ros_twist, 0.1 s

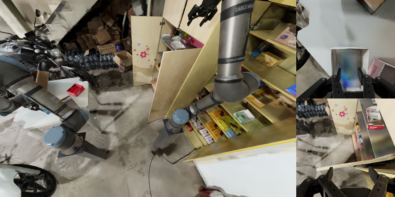R 379 -483 907, 45 0 -89, 1 -100 0, 88. L 442 823 120, 1 1 -100, 87 -49 0, 45. Camera -274 -24 1078, 57 -21 -79, -21 -97 11

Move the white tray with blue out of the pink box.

right_twist: {linear: {x: 0.000, y: 0.000, z: 0.000}, angular: {x: 0.00, y: 0.00, z: 0.00}}
right_gripper: {position: 0.088}
left_twist: {linear: {x: -0.001, y: 0.002, z: -0.056}, angular: {x: 0.02, y: -0.02, z: 0.00}}
left_gripper: {position: 0.085}
